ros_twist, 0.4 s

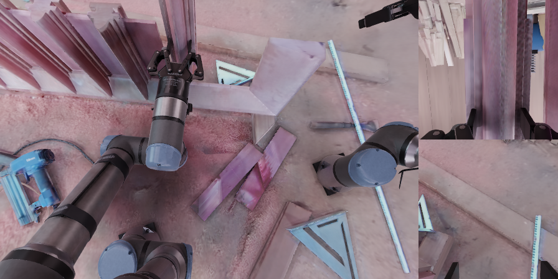R 374 -461 419, 47 1 -88, 3 -100 0, 87. L 473 50 417, 91 -41 -1, 41 91 3, 50. Camera 90 105 891, 24 -8 -97, -33 -94 0

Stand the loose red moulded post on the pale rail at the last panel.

right_twist: {linear: {x: 0.000, y: 0.000, z: 0.000}, angular: {x: 0.00, y: 0.00, z: 0.00}}
right_gripper: {position: 0.087}
left_twist: {linear: {x: -0.013, y: 0.012, z: -0.119}, angular: {x: 0.02, y: 0.00, z: 0.00}}
left_gripper: {position: 0.011}
